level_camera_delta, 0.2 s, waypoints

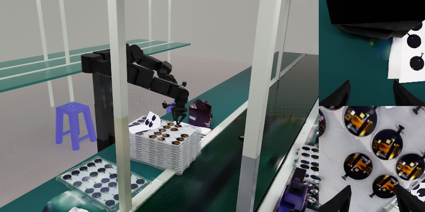R 101 659 1549, -18 98 -6, -22 2 97, 57. L 153 695 2051, 47 86 -21, -40 -1 -91, 56. Camera 861, 0 34 94, 100 0 0

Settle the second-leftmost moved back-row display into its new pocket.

R488496485502506497499 L500500500500500500501
